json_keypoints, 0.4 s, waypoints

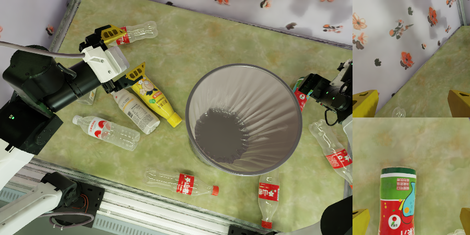R 496 -378 110, 52 -15 -84, -29 -96 -1, 88. L 355 155 348, 81 -56 -18, -58 -68 -45, 66. Camera 135 0 773, 24 6 -97, 26 -97 1
{"right": {"points": [433.1, -359.7, 210.7, 511.7, -326.4, 110.5, 480.0, -429.8, 109.6]}, "left": {"points": [257.9, 222.3, 369.4, 329.9, 125.0, 329.0, 379.6, 184.0, 367.8]}}

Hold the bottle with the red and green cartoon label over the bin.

{"right": {"points": [459.3, -348.8, 212.7, 520.5, -311.8, 102.4, 488.4, -414.7, 102.7]}, "left": {"points": [258.3, 197.1, 421.7, 308.4, 88.9, 376.9, 367.1, 130.8, 423.0]}}
